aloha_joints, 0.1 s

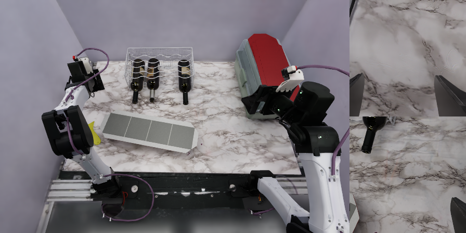R joints 0 47 66 -40 -16 7, 259 -252 328, 89 28 -35, 21 -95 -22, 87. L joints 16 105 77 -10 1 -1, 480 448 128, 75 22 -62, 28 -96 1, 62. Camera -110 43 852, 49 -1 -87, -1 -100 0
[0.282, 1.828, 1.340, -0.175, 0.011, -0.019, 0.71, -0.003, 0.822, 1.160, -0.698, -0.274, 0.131, 1.00]

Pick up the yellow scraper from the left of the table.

[0.301, 1.796, 1.354, -0.347, -0.019, -0.081, 0.70, -0.003, 0.822, 1.160, -0.698, -0.274, 0.131, 1.00]
